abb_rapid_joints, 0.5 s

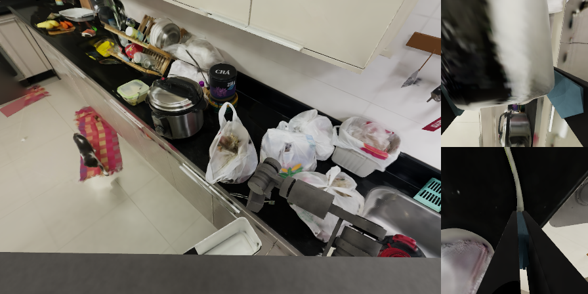R joints 135 -106 27 41 28 -72 -20, 454 -137 252, 15 5 -99, -95 29 -13, 0. L joints -48 -97 116 -85 64 -44 63, 205 64 370, 54 -84 0, 1 0 -100, 73. Torso joints 208. Base. Camera 70 -1 1016, 64 -1 -77, 1 -100 1
T_ROB_R: MoveAbsJ [135.4,-106.1,26.9,40.7,28.4,-71.6,-20.5], vmax, fine, tool0;
T_ROB_R: g_MoveTo 0.0;
T_ROB_L: MoveAbsJ [-48.3,-97.3,115.6,-85.5,63.6,-43.8,63.3], vmax, fine, tool0;
T_ROB_L: g_MoveTo 72.8;
Set_torso [208.1];
Set_base [0.0,0.0,0.0];

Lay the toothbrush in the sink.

T_ROB_R: MoveAbsJ [135.7,-106.3,26.9,40.2,28.6,-71.6,-20.6], vmax, fine, tool0;
T_ROB_R: g_MoveTo 25.0;
T_ROB_L: g_MoveTo 61.2;
